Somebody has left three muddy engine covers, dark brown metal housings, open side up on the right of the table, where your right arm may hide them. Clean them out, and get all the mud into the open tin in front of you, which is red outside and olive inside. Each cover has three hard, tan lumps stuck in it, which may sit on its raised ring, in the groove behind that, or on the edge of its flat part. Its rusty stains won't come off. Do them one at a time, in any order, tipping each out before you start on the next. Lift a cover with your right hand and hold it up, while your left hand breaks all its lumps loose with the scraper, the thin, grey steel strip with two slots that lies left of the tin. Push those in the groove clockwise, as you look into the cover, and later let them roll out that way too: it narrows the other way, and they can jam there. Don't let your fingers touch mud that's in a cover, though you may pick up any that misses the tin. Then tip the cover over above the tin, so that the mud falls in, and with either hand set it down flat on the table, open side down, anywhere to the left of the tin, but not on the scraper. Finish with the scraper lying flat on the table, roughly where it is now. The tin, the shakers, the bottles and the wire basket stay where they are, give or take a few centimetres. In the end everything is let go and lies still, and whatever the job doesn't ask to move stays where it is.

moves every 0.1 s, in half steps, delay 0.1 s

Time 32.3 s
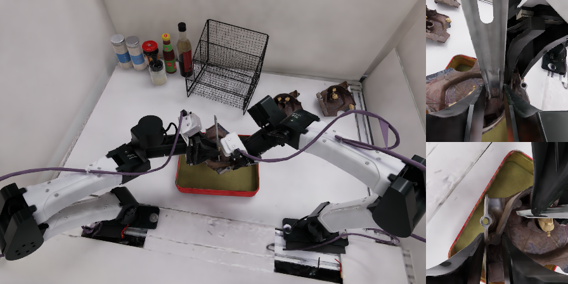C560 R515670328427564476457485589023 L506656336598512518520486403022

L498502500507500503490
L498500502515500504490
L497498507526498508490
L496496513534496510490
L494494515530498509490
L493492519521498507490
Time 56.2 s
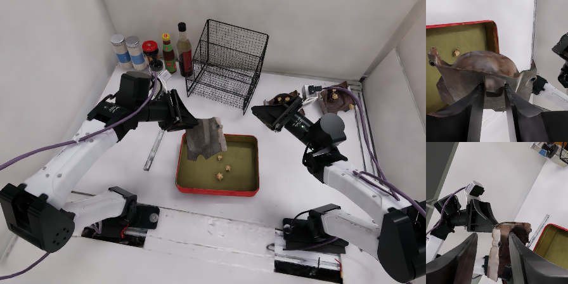C560 R531639360429489569526588540040 L486652357573554541564424487024

R532578543498522464500 L411510501506494537490
R534574547498524464500 L401506502507494539490
R526560536497518472500 L423500501507496531490
R526556536497518472500 L424500497505500530490
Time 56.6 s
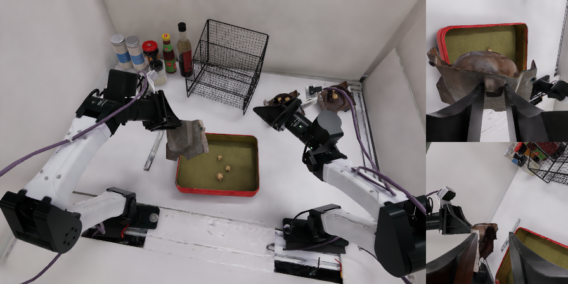C560 R535647366435498576543582538040 L473656359561566545576436490024

R527550538499518472500 L420504495503502532490
R532554543501520467500 L404504498500500536490
R526546536500516474500 L425502498501500530490
R528544536499516472500 L424508497497504531490
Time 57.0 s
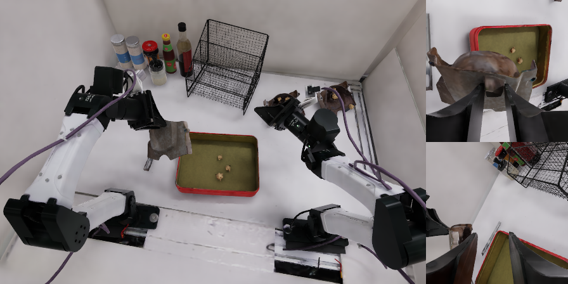C560 R538653371441505581555575536040 L462657359550572547585448490024

R529544538499516470500 L420512493493504532490
R531546541500518465500 L406512496490504534490
R528542534497516472500 L420508495493502530490
R530546533497516470500 L424508493491506530490
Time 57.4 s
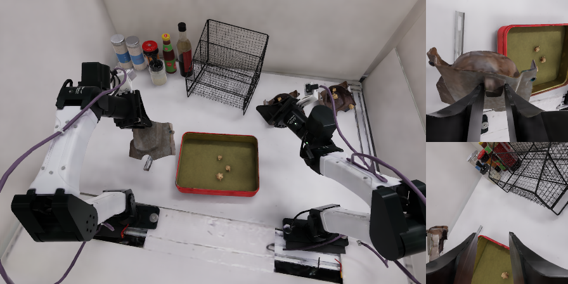C560 R541657376448510585567567533040 L450659361540579546591459492024

R532546535497516470500 L421510487487510531490
R535550541498516466500 L407510491485508533490
R530544532497514470500 L419508491487506529490
R530544532497512470500 L421510487484510527490
